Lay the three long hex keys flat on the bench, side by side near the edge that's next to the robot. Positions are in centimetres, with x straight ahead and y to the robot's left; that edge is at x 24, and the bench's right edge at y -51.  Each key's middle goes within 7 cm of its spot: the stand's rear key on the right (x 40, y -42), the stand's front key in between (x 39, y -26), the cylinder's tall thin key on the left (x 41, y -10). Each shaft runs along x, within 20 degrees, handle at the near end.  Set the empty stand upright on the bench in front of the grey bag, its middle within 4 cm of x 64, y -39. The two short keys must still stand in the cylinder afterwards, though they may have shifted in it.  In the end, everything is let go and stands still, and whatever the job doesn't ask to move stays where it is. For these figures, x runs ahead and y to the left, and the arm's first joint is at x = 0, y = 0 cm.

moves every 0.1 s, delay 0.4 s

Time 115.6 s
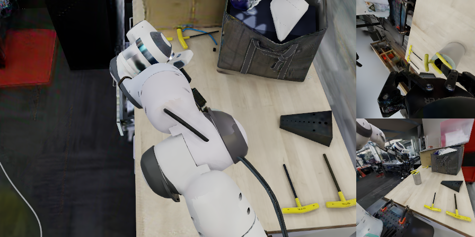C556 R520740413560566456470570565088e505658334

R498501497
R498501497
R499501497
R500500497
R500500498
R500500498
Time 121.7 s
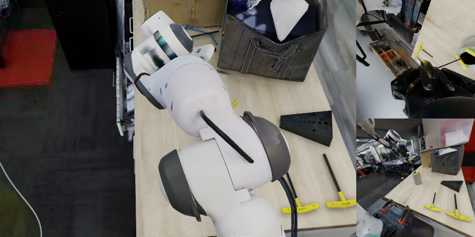C556 R533716397560568459470567568016e517633316

R503500494495499499490
R502499495496499500490
R501498497497499500490
R500498499
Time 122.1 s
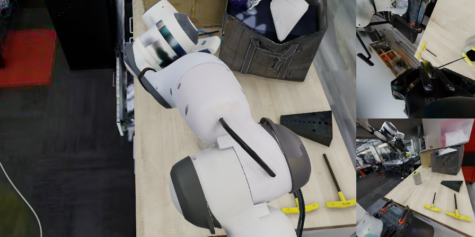C556 R535707392559570459469566568016e521629310

hold
hold
R499500502
R499500502
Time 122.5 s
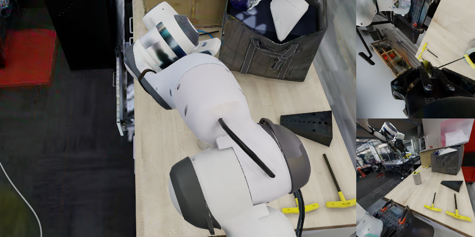C556 R535707391559568458468568566016e521628310

R499500502
R499499502
R499499502
R499499502
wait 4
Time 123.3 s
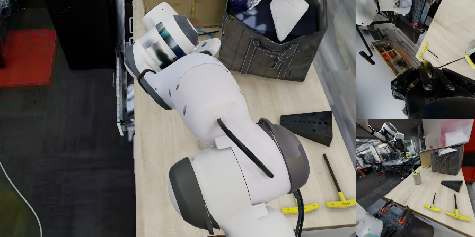C556 R535707391560568457468569565017e521629310

hold
R501489499
R503477499501501501490
R516485498506504504490
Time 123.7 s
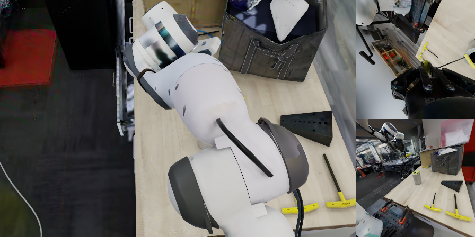C556 R535706391560568457468569565017e521629310

R529498497511506507490
R531507494511506507490
R534521490514508509490
R532530487516509510490
R527533485516508510490
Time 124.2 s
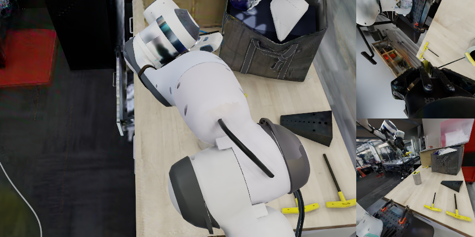C556 R538702392558569457470567568016e523628309

R522539482517508511490
R517544480518509512490
R512542480517508511490
R506546478517508511490
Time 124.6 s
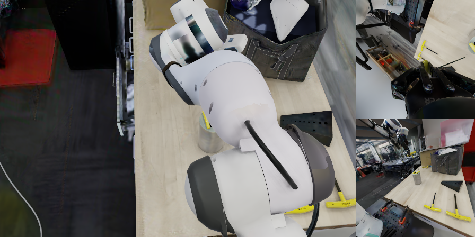C556 R548706392551576460471559575016e529625305

R500548478517509511490
R497548478516508510490
R494550477516508510490
R491551477516508510490
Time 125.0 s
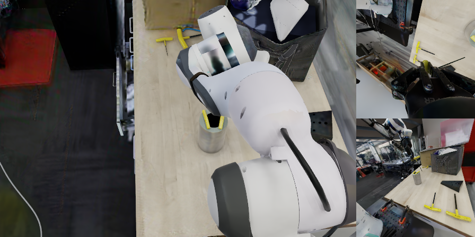C556 R556716389542584467473547584016e537621298

R490552476516509510490
R490537480512507508490
R490536480512506508490
R490538481514507509490
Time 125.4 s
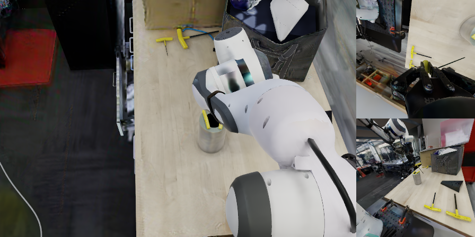C556 R558729386534591475476534591016e542619293

R490544480515508509490
R491534481512506508490
R491535480512506508490
R490536481513507508490
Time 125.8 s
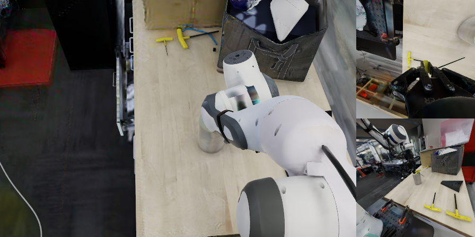C556 R558742382527595482480524595016e545619290

R489542480515508509490
R490533481512506507490
R491535481511506507490
R491538483512507507490
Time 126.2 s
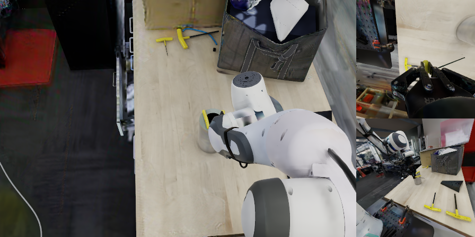C556 R558753379520597490484514598016e547619289

R491545482513508508490
R492537483510507506490
R492539482509508506490
R492540483510508507490
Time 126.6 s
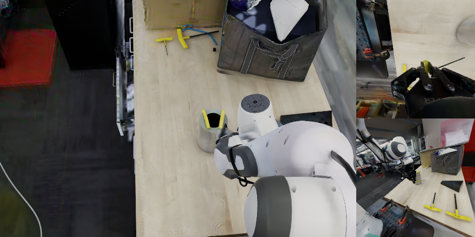C556 R557763376514599499488503599016e547619289

R492543483511508508490
R495546480510506506490
R499546478509505504490e520523552
R502543478509505504490e531525550
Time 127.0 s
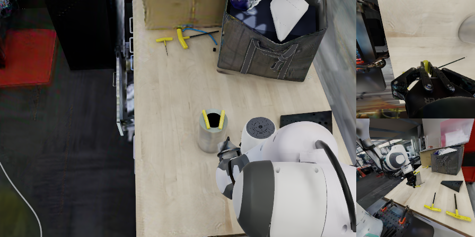C556 R556775372508599508496492600016e544621297

R502536480508505503490e533523543
R499529482505503503490
R496520486503502502490
R496515487
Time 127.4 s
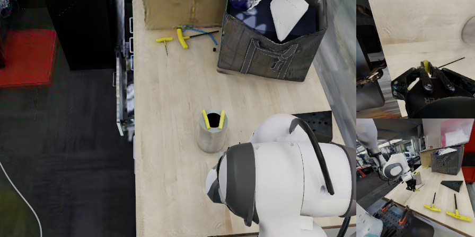C556 R554784370504599514500486599016e542624307

R497512488
R498511488
R499511488
R499511487
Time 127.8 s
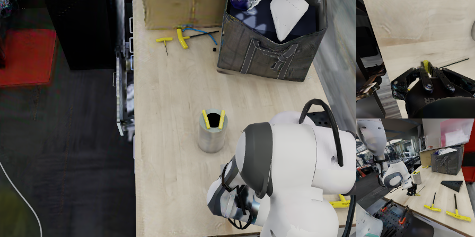C556 R555793367502598518502482598017e549630318

R499511487
R499508489
R499504490
R499502491
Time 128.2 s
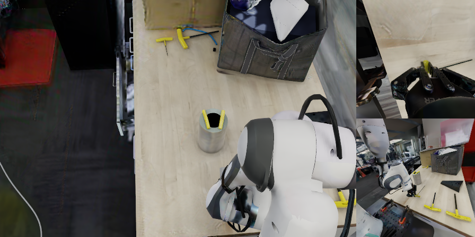C556 R555797366502598519503481598017e551633322

R499500492
R499499492
R499499492
R499498492
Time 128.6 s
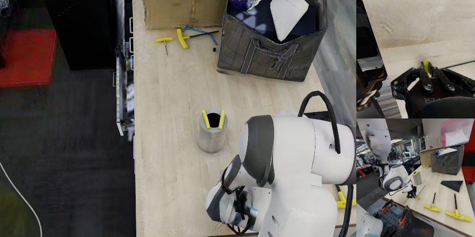C556 R555799365502598518503482598017e551635324

R499498493
R500497495
R500497498
R501497501
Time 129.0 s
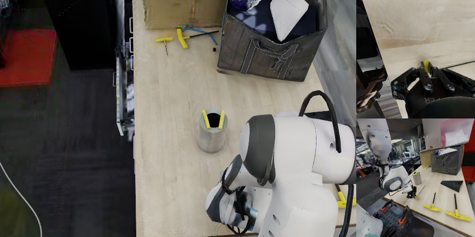C556 R555799364502598518503481598017e552636325

R501497502
R501497503
R501497503
R501497502
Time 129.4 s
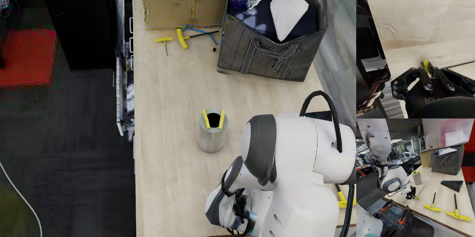C556 R554799362502598518503481598017e552636325

R501497502
R500497502
R500498501
hold
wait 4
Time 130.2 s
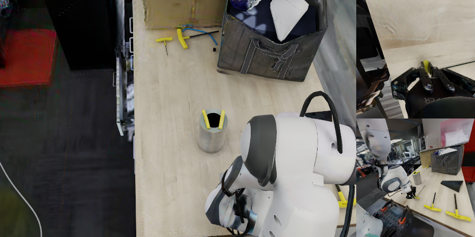C556 R555799363502598519503480598017e552635324

R499496497500500500540
R499491495500500500540
R499478494500500500540
R498466493500500500540
R498450495499501501540
R498437498499501501540
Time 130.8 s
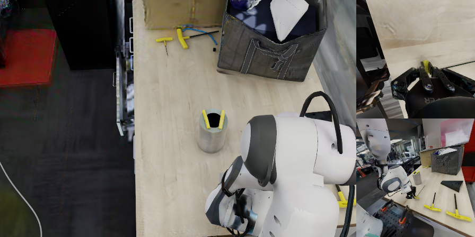C556 R555798363502598520503480598022e552635323

R499426502500501500533
R501420503500501500523
R498439500501501500513
R495461498
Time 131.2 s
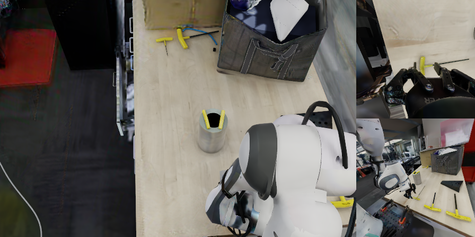C556 R554790363502598519502481598061e549628313

R495482495
R497497494
R497502497
R497502499
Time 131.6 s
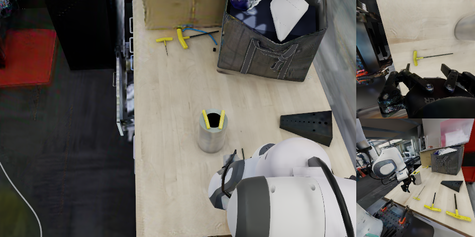C556 R555769365502598520503480598089e542618287

R497502501
R498501502
R499501502
R500501503
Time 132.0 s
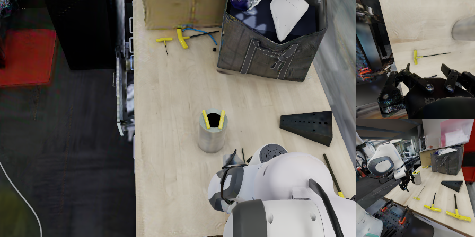C556 R555768363503598520503479598089e540617280

R500500503
R500500503
R500501503
R500501502
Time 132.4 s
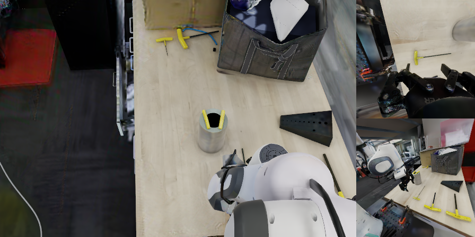C556 R554768363502598520503480598089e541617280

hold
hold
hold
hold
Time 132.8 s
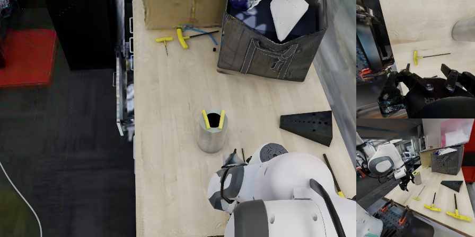C556 R554768363502598520503480598089e541617280

hold
hold
hold
hold
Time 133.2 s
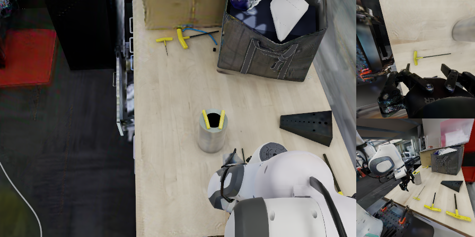C556 R554769364502598520503480598089e541618281

hold
hold
hold
hold
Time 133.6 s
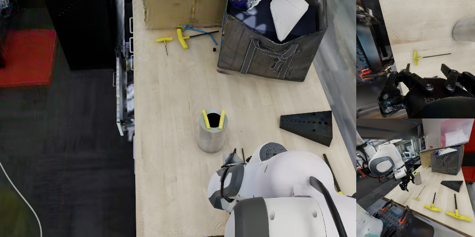C556 R554769364502598520503480598089e541618281

hold
hold
hold
hold
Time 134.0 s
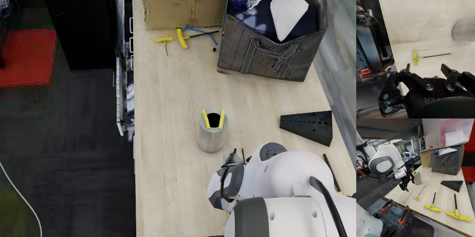C556 R554769364502598520503480598089e541618281

hold
hold
hold
hold
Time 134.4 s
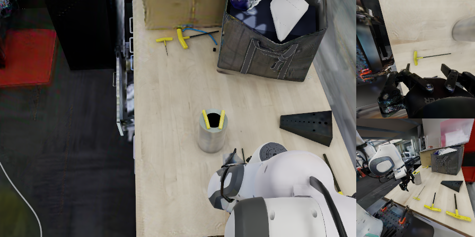C556 R554769364502598520503480598089e541618281

done
